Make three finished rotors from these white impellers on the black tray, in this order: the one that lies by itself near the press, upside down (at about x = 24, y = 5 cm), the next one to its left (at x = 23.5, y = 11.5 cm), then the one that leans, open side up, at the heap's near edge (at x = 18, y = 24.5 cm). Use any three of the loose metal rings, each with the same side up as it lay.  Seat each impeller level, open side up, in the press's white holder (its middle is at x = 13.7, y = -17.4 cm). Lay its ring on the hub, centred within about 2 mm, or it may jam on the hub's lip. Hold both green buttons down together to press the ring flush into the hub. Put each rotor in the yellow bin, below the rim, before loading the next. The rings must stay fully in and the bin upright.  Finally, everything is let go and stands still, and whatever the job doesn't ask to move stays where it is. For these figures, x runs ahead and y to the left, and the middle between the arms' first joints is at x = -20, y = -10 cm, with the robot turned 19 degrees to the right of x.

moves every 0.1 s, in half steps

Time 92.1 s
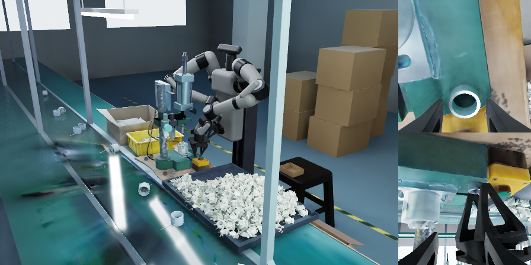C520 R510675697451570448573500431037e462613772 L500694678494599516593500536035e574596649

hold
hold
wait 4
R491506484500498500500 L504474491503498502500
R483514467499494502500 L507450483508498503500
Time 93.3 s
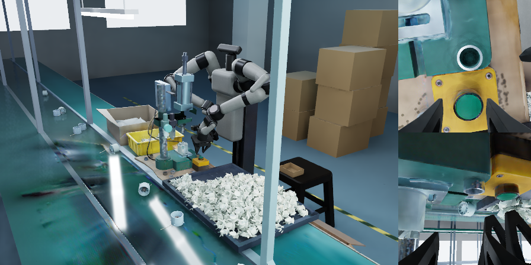C520 R503680686452568444577501436036e462613770 L503687671485594531592501540035e584590651

R492524466498490499500 L523496470529490510500
R489518473499494502500 L525490456532486514500
R500510493 L531490454531484511500
R510502499 L516472477533488515500
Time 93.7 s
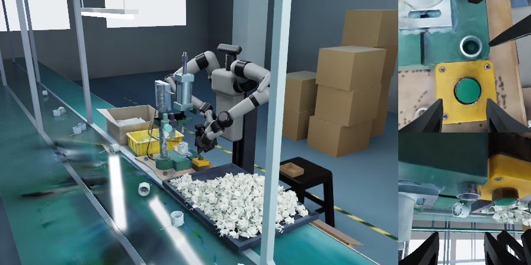C520 R501683682453567442578501438036e462614769 L505683665472582549588502547035e590588652

R506502502 L504460483533488515500
R504502501 L499454490532488517500
R506502502 L499456490530490516500
R504502501 L504476493519494508500
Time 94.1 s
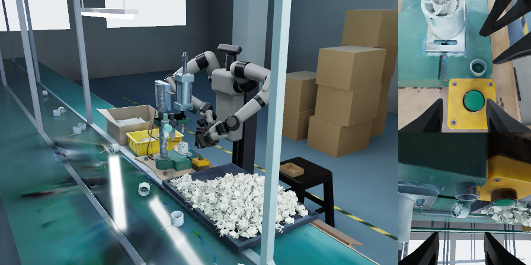C520 R501683682453567442579501438036e462614768 L504674664460567563585502553035e592588653

L503480492514494507500
L501476496518494509500
L501474491518494509500
Re499490494 L503482492514496504500
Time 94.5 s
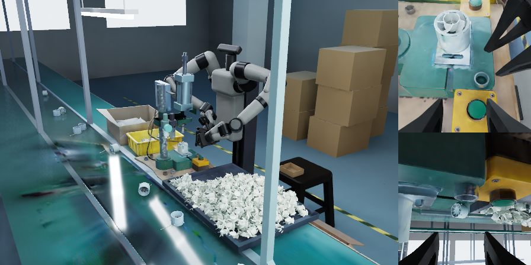C520 R502683682454568442579501438036e462614768 L503670663453557568583501556035e592588653

Re499488494 L502486497511498505500
L502488497509498504500
R496500502 L502490497508496503500
R496502502 L503490495508496503500
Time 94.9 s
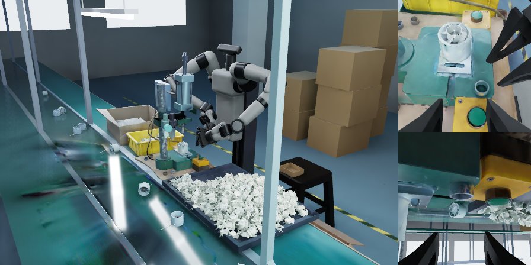C520 R502683682455567442579500439036e462613767 L503667663451551570582501557035e593588653

L503488495508498503500
L503490495508498503500
L502492497505498503500
L504498498
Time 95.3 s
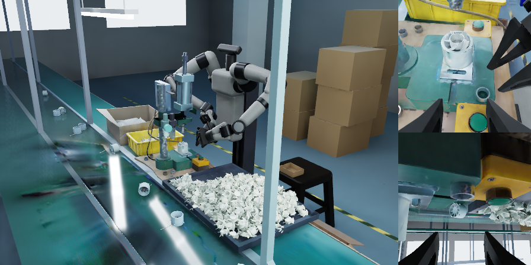C520 R502683682455567442579500439036e462613767 L502665662449547572582501558035e593588653

L505500496
L505500496
L504500498
hold
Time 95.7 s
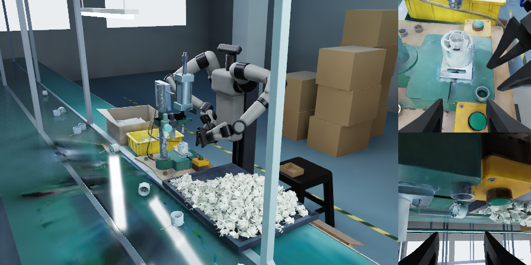C520 R502683682455567442579500439036e462613767 L503665662449547572581500558035e593588653

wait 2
R496510495492500504500
R492520490487500508500
R493528486485500512500
R500522483486498510500
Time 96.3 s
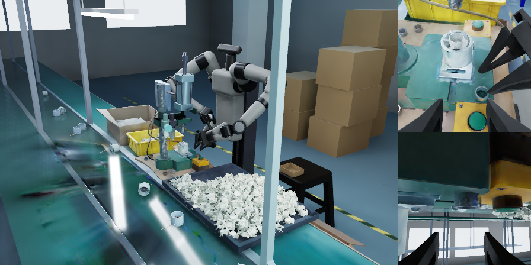C520 R499686681451561437579500438036e463616766 L503665662449547572581500558035e593588653

R501516488490500508500
R501512491492500504500
R502512494
R501512496496500502500
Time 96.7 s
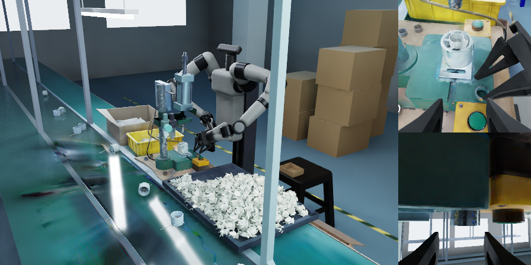C520 R499690679448555434579500439036e464620765 L503665662449547572581500558035e593588653

R502508494
R503506495
R503504495
R503506495
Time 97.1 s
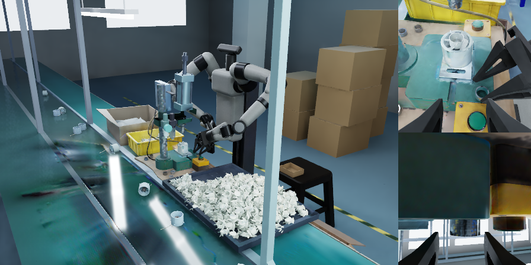C520 R498691678448554434579501438036e465622764 L503665662449547572581500558035e593588653

R502508494
R503506495
R503500495
R505498496
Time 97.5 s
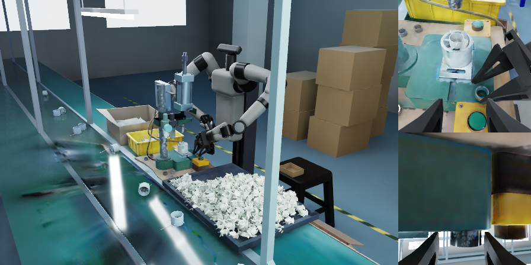C520 R498693678448554434579501438036e465623764 L503665662449547572581500558035e593588653

R505496496
R505496496
R502496497
R502498497
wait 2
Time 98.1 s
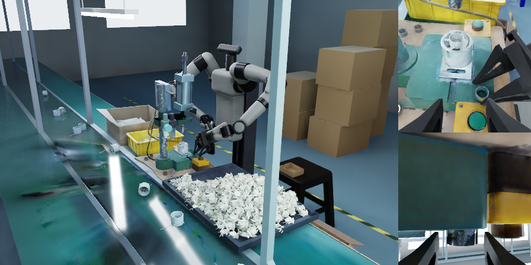C520 R499693678448554434579500439036e465623764 L503665662449547572581500558035e593588653

hold
hold
R500500500499500502495
R500500500499500502495
R500500500500500500492
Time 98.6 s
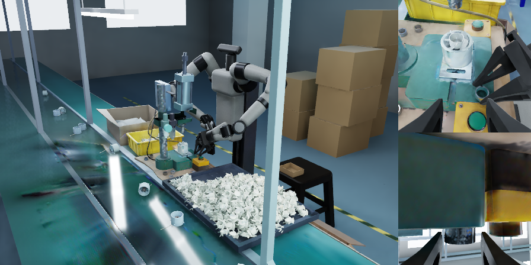C520 R499692677448553433579500439030e465623764 L503665662449547572581500558035e593588653

R499500502500500500492
R499500502500500500492
R499500502500502500492
R499500502500502500492
